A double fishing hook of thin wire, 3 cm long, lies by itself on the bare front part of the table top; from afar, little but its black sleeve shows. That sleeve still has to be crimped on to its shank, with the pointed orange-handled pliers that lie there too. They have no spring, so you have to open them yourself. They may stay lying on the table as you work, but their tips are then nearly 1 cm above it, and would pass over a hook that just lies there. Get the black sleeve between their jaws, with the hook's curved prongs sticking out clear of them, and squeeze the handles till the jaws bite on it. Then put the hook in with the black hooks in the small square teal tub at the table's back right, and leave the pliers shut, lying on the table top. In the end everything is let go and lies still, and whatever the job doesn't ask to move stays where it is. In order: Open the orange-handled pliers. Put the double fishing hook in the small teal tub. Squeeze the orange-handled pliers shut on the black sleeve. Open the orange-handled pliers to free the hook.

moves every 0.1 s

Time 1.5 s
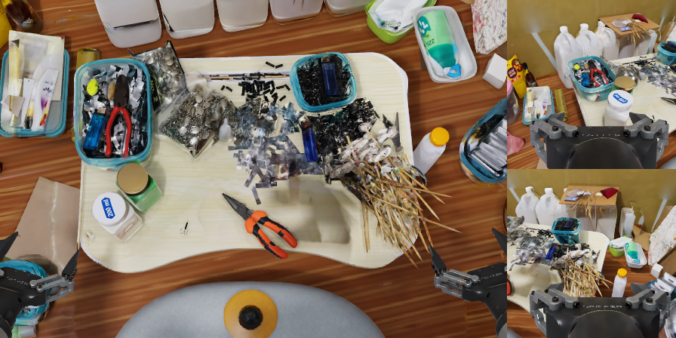C574 R580773305478559577596500527102e572730159 L419774302522558578596499473102e433738160

R492503499499498500460 L512501509500503499460
R484506498499495499460 L524502518500506498460
R482506498499495499460e518484495 L526501520500507497460e465504514
R482506497499495500460e522482495 L527501519499506497460e461502515
R480508495498493499460 L529503518498507499460
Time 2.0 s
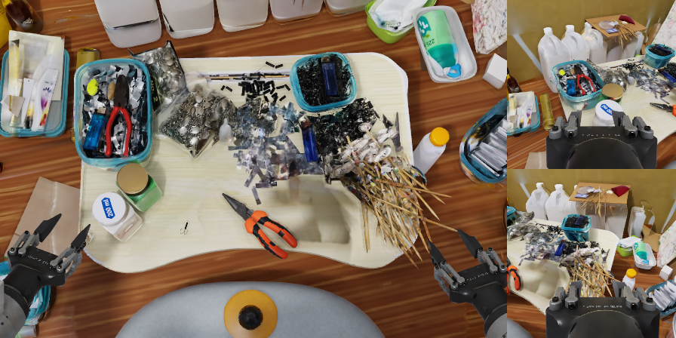C574 R574775304473560575594499534041e578726158 L430775310531558575593495465042e420740166

R481508496498494499460 L530501518499507498460
R482507498499495500466 L529500518498505499474
R481506498499495500479e516491501 L531501519497505500487e421473531
R482507497499495499494e518489501 L533502514496506501500
R480507496498494499500 L533506510494506501500
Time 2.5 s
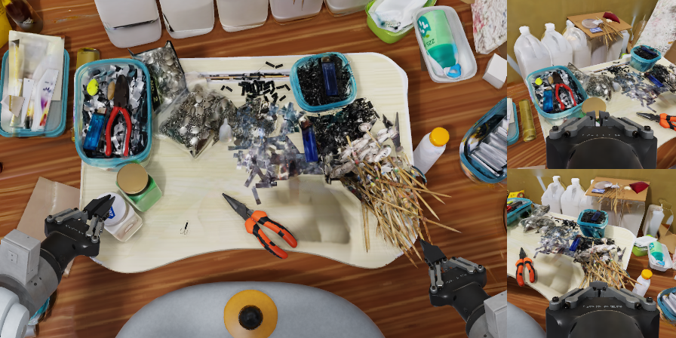C574 R565779303468562571591499542000e584723158 L444775320538561570590491458007e393734181

R479508496498494499500 L535506510493505501500
R482506498499495500500 L530505509494504503500e449474561
R480506498499494500500 L531509503493502505500e457474570
R477508498499493499500e520496508 L535511500490500506500
R483505499499495499500e518495507 L525506498494501504500
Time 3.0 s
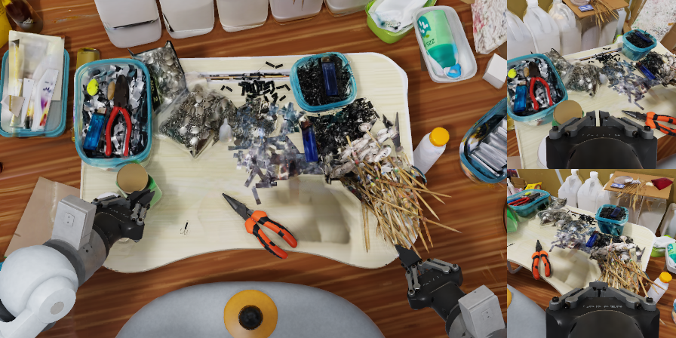C574 R556782302462564566586498551000e590722161 L459779323535572559590490458007e371724214

R481506497498494500500 L519509498495501506500e493495549
R477508496498493500500 L517520495491497509500e498500562
R474509497499492499500 L516523494490498512500
R474510497499493499500 L513522495491498512500
R474510497498493499500 L510521496492497514500
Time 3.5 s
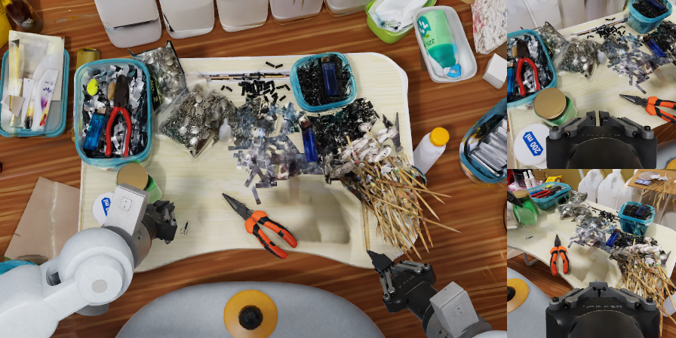C574 R545786299456567560579499561000e596722166 L464790320517586547594500465007e373726242

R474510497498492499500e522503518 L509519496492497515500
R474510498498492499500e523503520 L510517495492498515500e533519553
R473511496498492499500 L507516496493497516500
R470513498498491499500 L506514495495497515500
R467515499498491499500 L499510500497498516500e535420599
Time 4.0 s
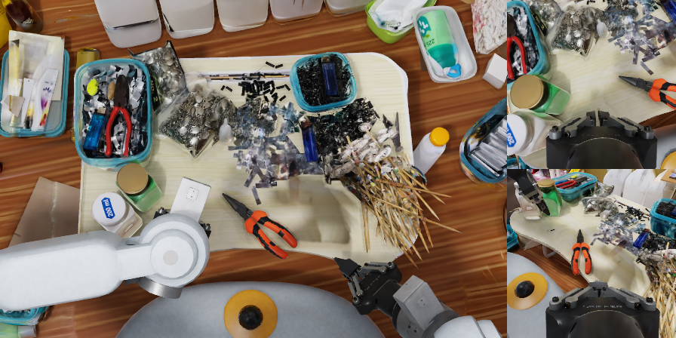C574 R531792297449570550570499571000e604726176 L469798314493594534594518470007e387721276

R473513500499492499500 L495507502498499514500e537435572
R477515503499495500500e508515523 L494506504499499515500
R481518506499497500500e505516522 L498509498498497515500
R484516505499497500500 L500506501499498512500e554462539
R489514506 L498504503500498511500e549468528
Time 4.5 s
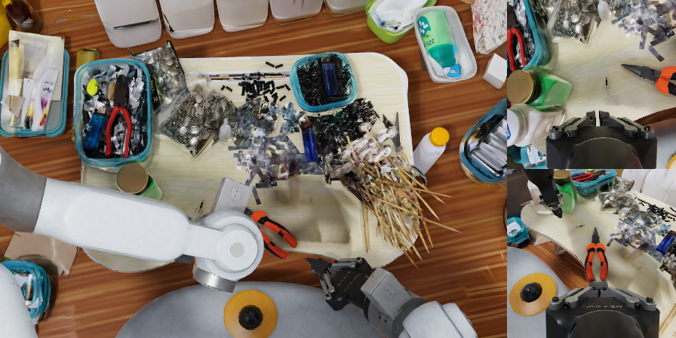C574 R521799299446571545564500577000e606734186 L469802312471592528589536473007e410698304

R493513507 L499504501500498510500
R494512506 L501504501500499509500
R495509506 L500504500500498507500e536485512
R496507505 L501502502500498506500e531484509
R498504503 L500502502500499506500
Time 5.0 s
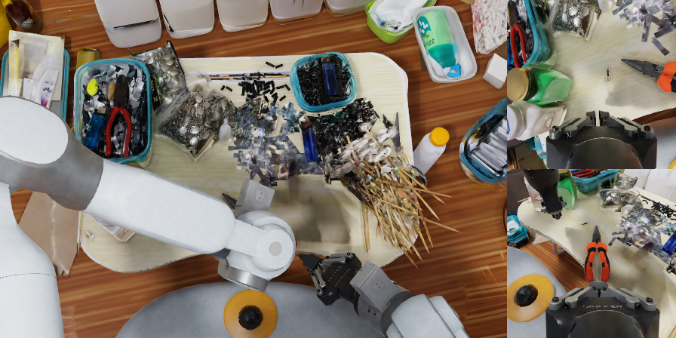C574 R518804301446571545564500577000e605738189 L470804311458587525584548474007e428690312

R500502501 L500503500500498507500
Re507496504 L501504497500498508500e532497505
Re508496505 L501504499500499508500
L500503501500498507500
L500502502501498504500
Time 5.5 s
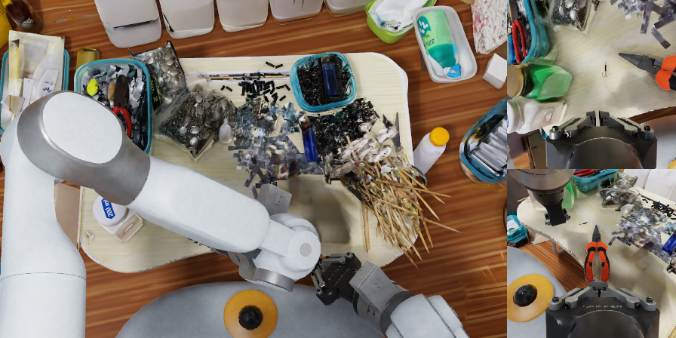C574 R518804301446571545564500577000e606737190 L470806309448582522579557476007e442689314

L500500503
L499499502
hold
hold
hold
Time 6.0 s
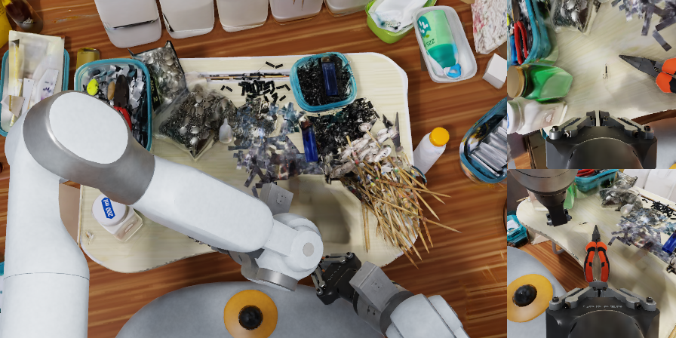C574 R518804301446571545564500577000e606738191 L470806310447582522578557477007e443689314

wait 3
R494503506 L508501510502502500500
R487505512 L516502521504503499500
R485505515 L519503525504503498500
R486503514 L516503521504502498500
R489503511 L513502516503502499500e503509499
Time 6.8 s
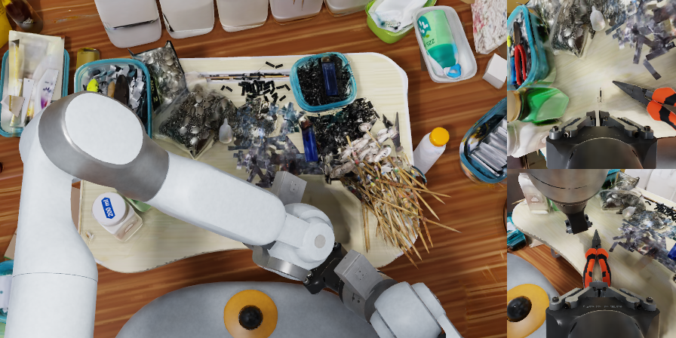C574 R513806306446571545564500577000e603744195 L476806320449580530578558477007e447689314

R491505509 L508506511e498514499
R493507507 L503510507501500499500
R496507506e501504509 L500509505
R498507503e504500507 L498507502
R500507500 L498506502e493509499
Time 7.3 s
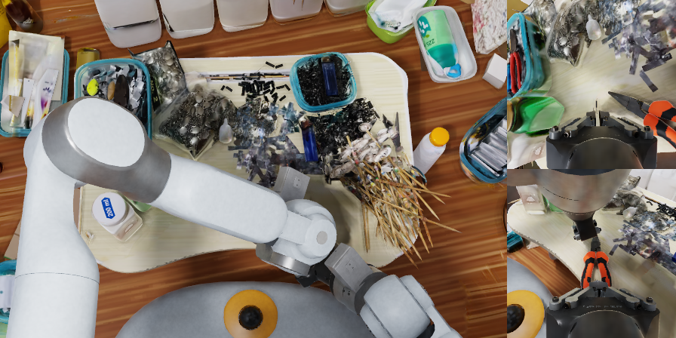C574 R510809309446571545564500577000e602747199 L478809323450580532578558478007e447693314

R500507499 L497505501e492510499
R501505499 L498504499
R501504499 L499504500
R500504499 L499504500
R500503499500500500538 L498505500
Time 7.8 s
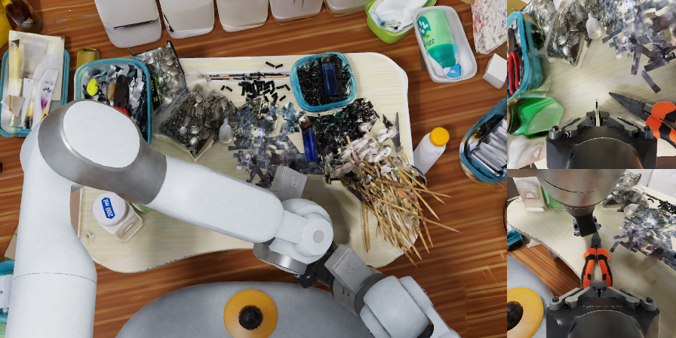C574 R510811309446571545564500577003e602746199 L477811324450580532578558478007e445695313

R500502499500500500538e505497503 L498505500
R501501499500500500530e507496504 L498503500
R501502498500500499512 L499502500e495505499
R501502499 Le495505499
L501502498
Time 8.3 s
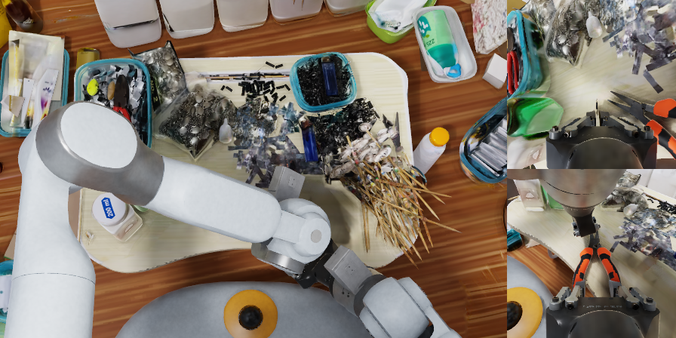C574 R510811309446571546564499577037e603746200 L476812324449580532578558478007e444696313

hold
hold
L501501499499501500495
L500500500500501500495
hold
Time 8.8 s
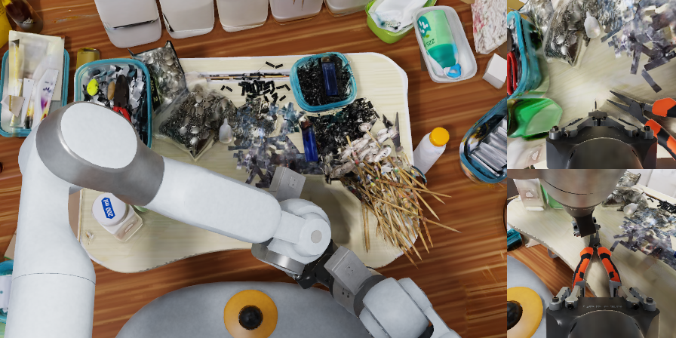C574 R510811309446571546564499576037e603746200 L476812324450580532578558477001e444696313

hold
hold
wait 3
L500495500497505500500
L500489500494510500500
R500490500 L501489502492514499500
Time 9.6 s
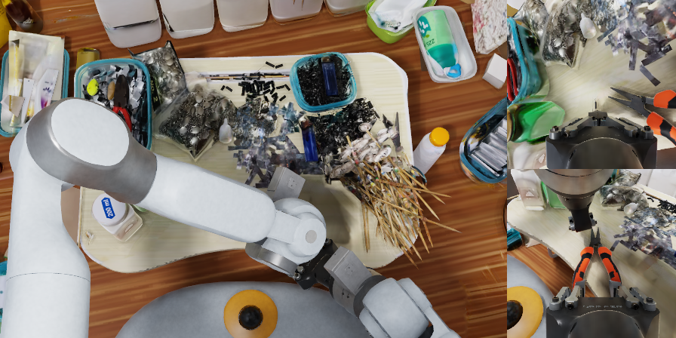C574 R511811308446571545564500577037e603745200 L476810324453582532576556466001e442693313

R500480500 L502492503491516499500
R499480503501500501540 L501494504492516499500
R500487504501500501540e508496506 L500495504492516499500
R500497503500499500540e509496509 L499496503491516500500
R499500504501499499526 L500496503491516500500
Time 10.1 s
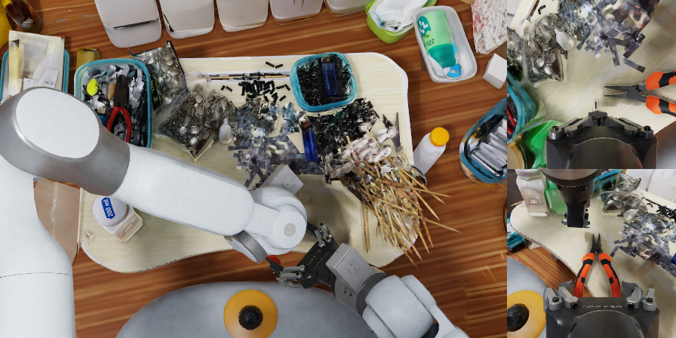C574 R510807308446571545564500577083e606744202 L477808325464589530562546437001e435685313

R498502504501499500515 L500497504492516500500
R499504504501499500506 L499497504492516500500
R499504505 L499497503491515500500e497476499
R499504504500498500500e507499512 L499497503491515499500e517455499
R499504503e509496511 L498496507492516500500
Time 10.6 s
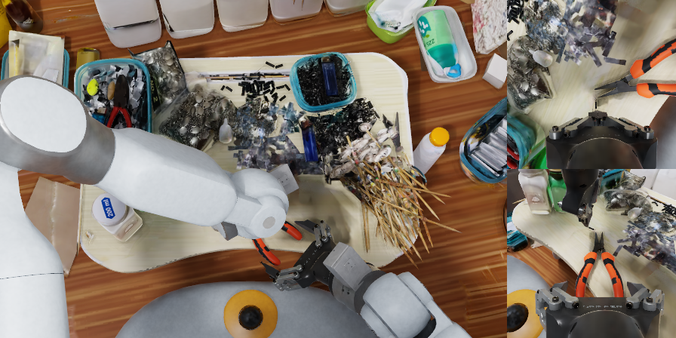C574 R509809308445571543562501579093e607744204 L479808326475594523542532415001e435673312

R503505503 L495495508493517501500
R503506501 L495495508493516501500
R503507500 L495495507493516501500e520470493
R502505500 L497496508493516501500
R502502501e506496504 L498496507492516501500
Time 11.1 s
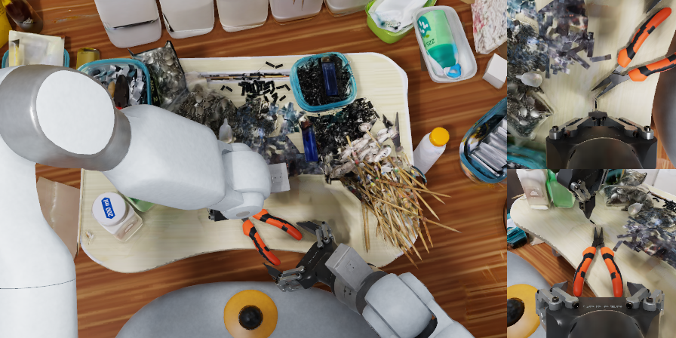C574 R510812308444571543562501579093e608743206 L479807327482597515513517402001e444658310

R501499502e507495506 L498497506492515501500
R501499503 L498496507492515500500
R500498503 L500497507492515500500
R500498503 L499497508492515500500
R500498503 L500497508492516500500
